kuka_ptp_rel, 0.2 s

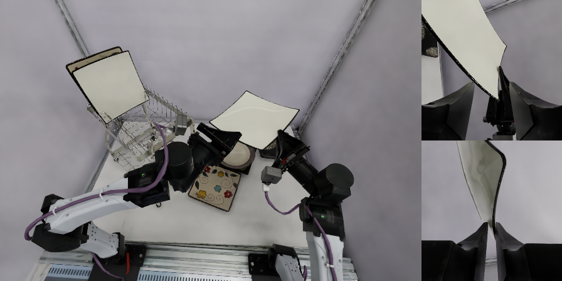R joints -7 45 59 -5 -47 -81, 280 -243 453, 76 64 12, -8 -10 99, 11. L joints -72 88 101 -12 -42 -69, 235 -96 481, 87 -49 -1, -16 -32 93, 49. Camera -99 -57 874, 64 3 -77, 6 -100 1

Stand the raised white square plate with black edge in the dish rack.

R: GRIP(0.0)
L: PTP_REL {A1 0.64, A2 -1.20, A3 -3.08, A4 1.15, A5 0.82, A6 -6.24}
L: GRIP(49.6)
